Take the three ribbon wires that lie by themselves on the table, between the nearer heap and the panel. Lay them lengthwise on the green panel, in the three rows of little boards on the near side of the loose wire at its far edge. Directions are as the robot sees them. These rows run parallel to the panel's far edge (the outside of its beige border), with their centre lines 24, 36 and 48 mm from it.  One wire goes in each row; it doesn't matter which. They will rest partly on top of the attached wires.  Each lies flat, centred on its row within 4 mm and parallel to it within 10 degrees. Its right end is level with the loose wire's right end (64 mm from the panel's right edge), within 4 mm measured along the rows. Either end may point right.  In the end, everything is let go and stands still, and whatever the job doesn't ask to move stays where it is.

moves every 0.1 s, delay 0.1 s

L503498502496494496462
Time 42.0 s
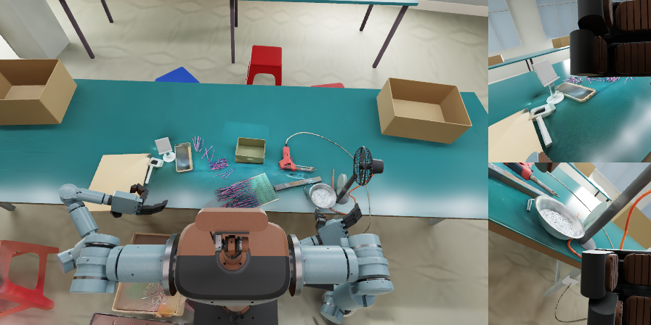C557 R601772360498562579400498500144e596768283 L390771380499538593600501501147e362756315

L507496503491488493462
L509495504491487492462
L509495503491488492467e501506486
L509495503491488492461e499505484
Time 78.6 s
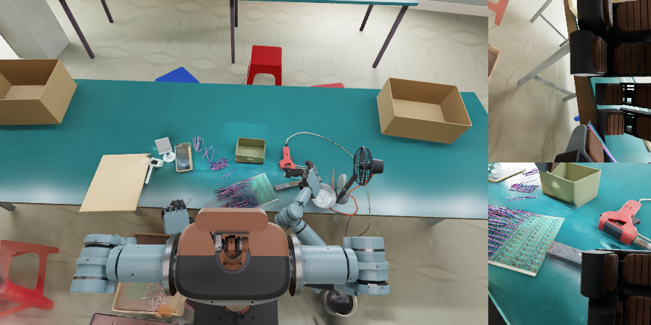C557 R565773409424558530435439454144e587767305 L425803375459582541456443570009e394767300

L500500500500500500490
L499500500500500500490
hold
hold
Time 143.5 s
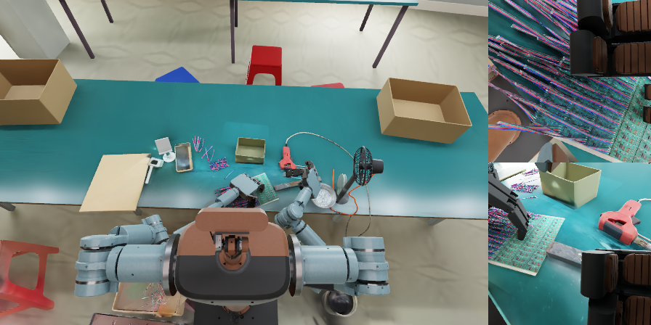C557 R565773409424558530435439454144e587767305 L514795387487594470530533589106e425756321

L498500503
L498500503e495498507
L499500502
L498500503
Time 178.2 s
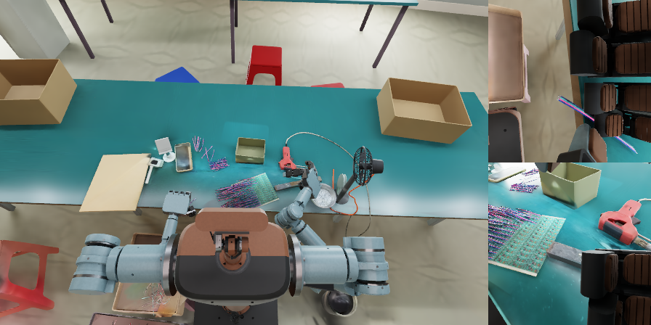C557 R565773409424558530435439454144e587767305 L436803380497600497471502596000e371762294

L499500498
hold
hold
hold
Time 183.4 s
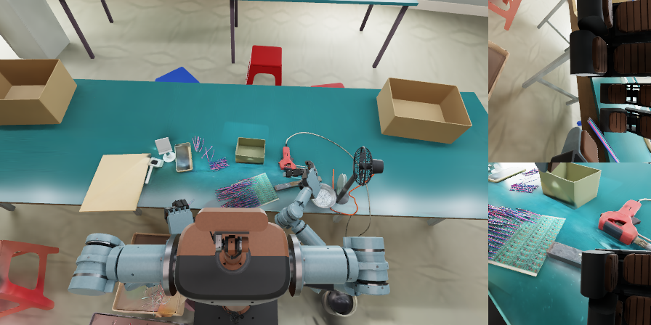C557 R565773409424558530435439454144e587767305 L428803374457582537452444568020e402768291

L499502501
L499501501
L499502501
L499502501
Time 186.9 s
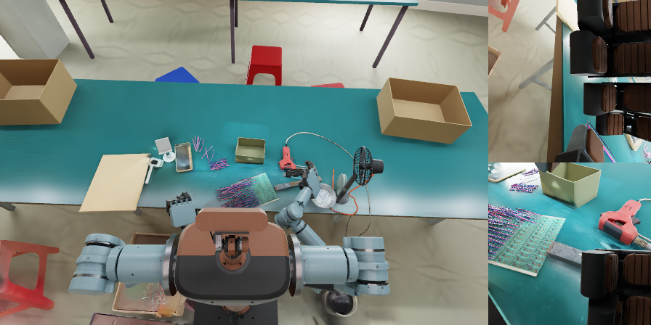C557 R565773409424558530435439454144e587767305 L432794381456582536451444567000e401768294

L503497503
hold
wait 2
L505500503500501500500e502500501
L520499512499505499500e509499504
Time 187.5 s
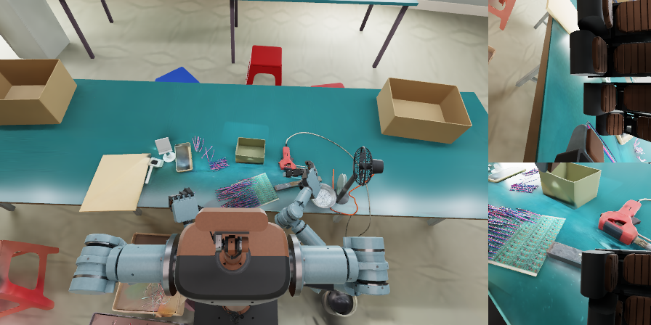C557 R565773409424558530435439454144e587767305 L434791384456582537451444567000e404768296

L538499522497508499500e519498508
L554499529495511499500e528496512
L565499531494514498500e533493515
L572499530492515498500e536490516
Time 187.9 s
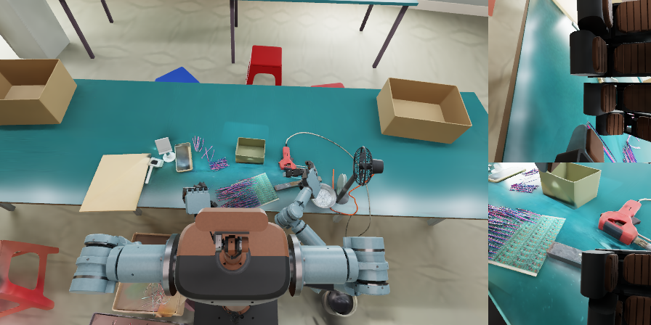C557 R565773409424558530435439454144e587767305 L454792394464585537461450577000e412766300

L576499527490515498500e538487516
L574499521489515498500e537484515
L568499513489515499500e532484513
L557499507490513499500e527485511
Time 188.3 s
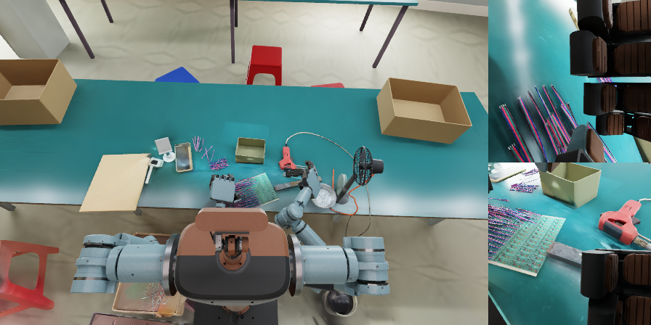C557 R565773409424558530435439454144e587767305 L489792405475592530483465592000e429760307

L543499502492509499500e520487508
L525498501495505499500e513492505
L509498501e505497502
hold
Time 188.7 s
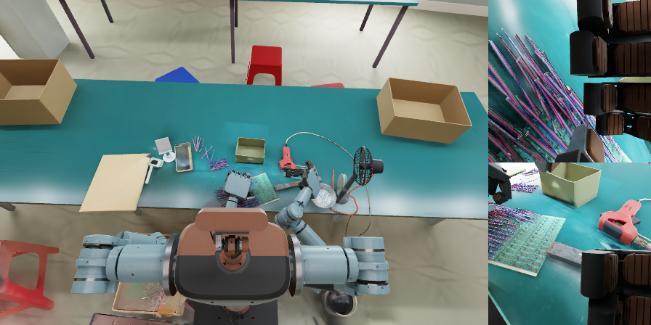C557 R565773409424558530435439454144e587767305 L502792405479595524492474596000e436756309

hold
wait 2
L501499501501499507500
L501500502502498515500
L502501502501498511500
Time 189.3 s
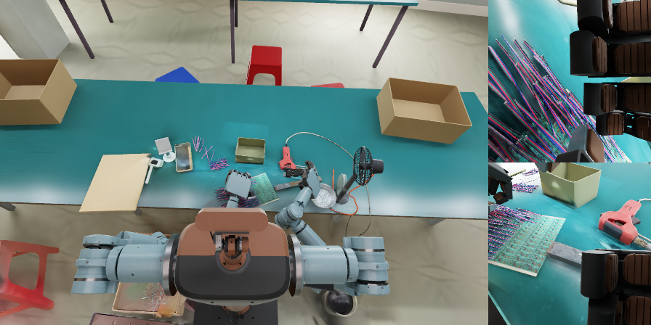C557 R565773409424558530435439454144e587767305 L502792406467591525493471595000e438755310

L503502501500499505500
L502502501500499504500
L501502501501499503500
L501502500
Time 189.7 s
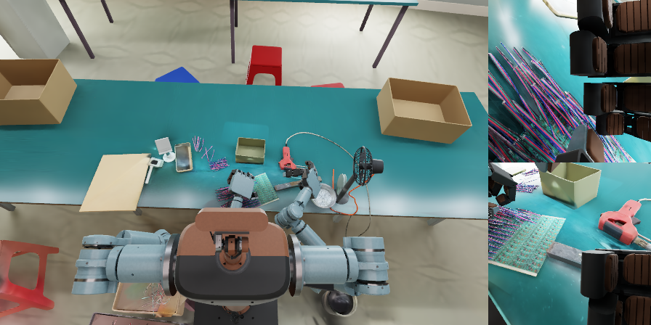C557 R565773409424558530435439454144e587767305 L502793406461589525494470595000e441751312

L500503500
L500503500
L500502500
L500502500
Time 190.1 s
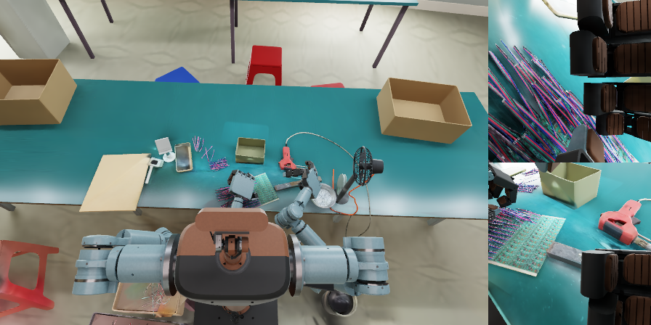C557 R565773409424558530435439454144e587767305 L502794406460588526494470595000e442750314

L500502500
L500502500
L500502500
L500502500
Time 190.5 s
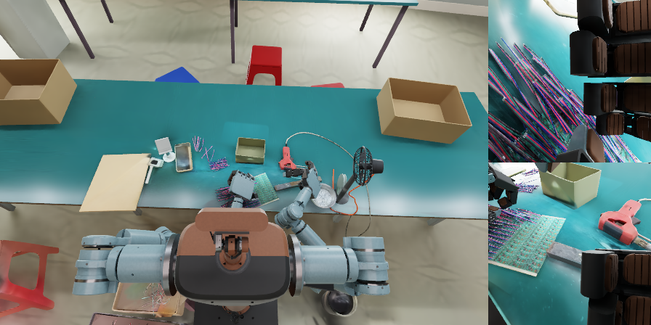C557 R565773409424558530435439454144e587767305 L502795406460588526494470595000e442750315

L500502500
hold
hold
hold
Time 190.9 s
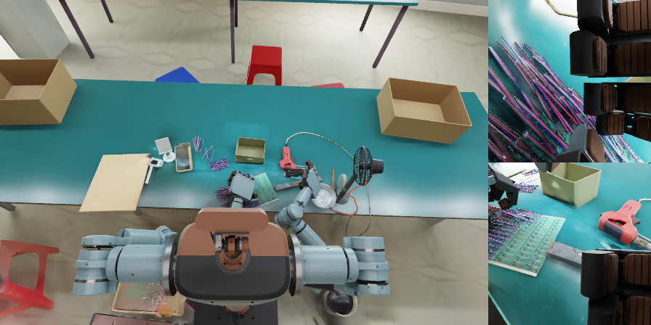C557 R565773409424558530435439454144e587767305 L502796406460588526494470595000e443749315

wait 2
L500502500
L501502500
L501501500
L500502500
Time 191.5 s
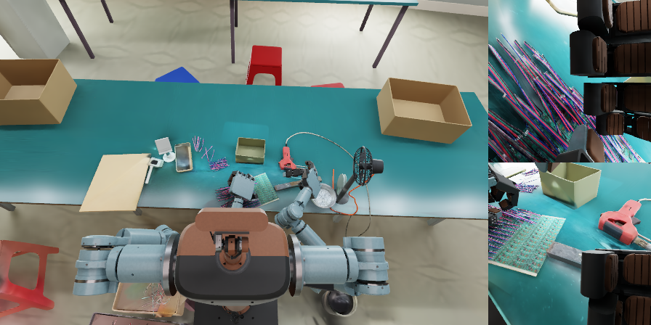C557 R565773409424558530435439454144e587767305 L502796406460588526494470595000e443748316

L500501500
hold
L500500500500500501514
L500501500500500501508
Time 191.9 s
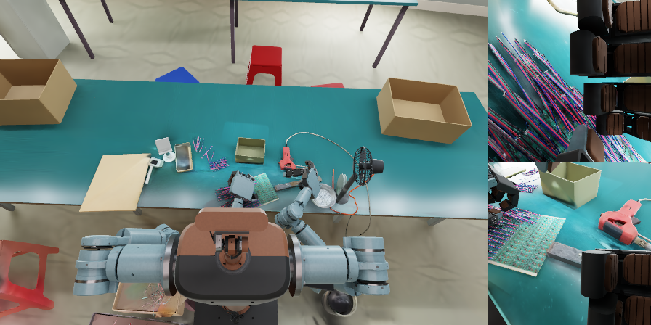C557 R565773409424558530435439454144e587767305 L502797406460588526494469595003e443748317

hold
hold
hold
hold
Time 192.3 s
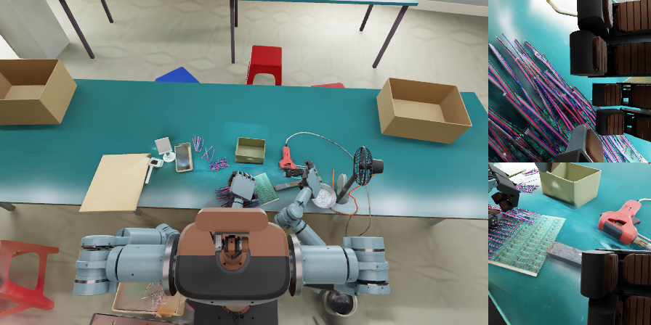C557 R565773409424558530435439454144e587767305 L502797406460588526494470595007e444747317

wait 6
L500500500500500500506
L500500500500500500506
hold
hold
hold
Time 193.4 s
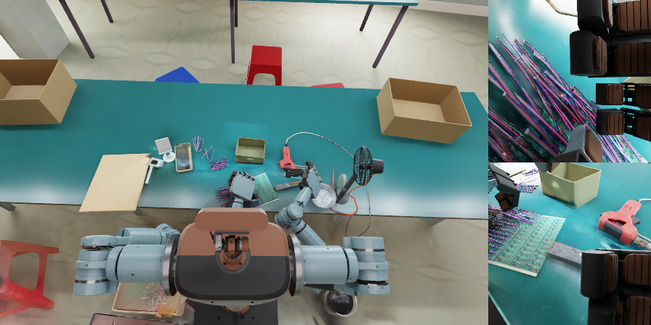C557 R565773409424558530435439454144e587767305 L502797406460588526494470595010e444747317

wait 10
L500500500499500500506
L500500500500500500506
hold
hold
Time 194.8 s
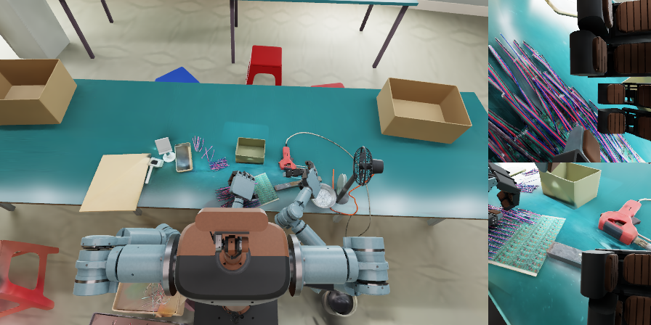C557 R565773409424558530435439454144e587767305 L503797406460588526494469595015e444747317

hold
hold
hold
L500499500
L500499500500500500505
